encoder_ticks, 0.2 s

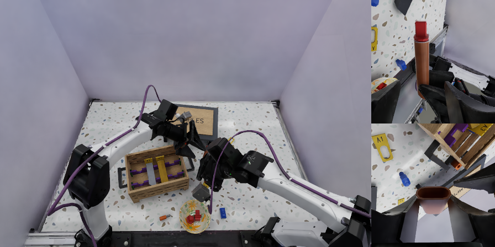R joints 48 72 60 -46 -5 -104, 233 -73 184, 29 45 -84, 37 76 53, 41. L joints -33 107 87 -35 47 -46, 284 -46 206, -6 -83 -55, -2 -55 84, 62. Camera -110 21 871, 62 -2 -78, -2 -100 2
2599,2862,2733,1520,1996,866,41,1673,3261,3043,1654,2586,1524,62

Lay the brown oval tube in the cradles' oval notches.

2599,2863,2733,1520,1996,866,0,1656,3277,3041,1684,2572,1505,62
